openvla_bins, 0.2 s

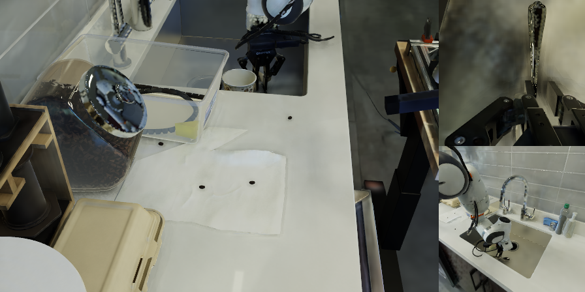R 118 -174 1373, 3 85 53, -98 12 -14, 22. Camera 767, -1 -76 -64

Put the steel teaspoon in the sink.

127 113 115 126 129 129 62
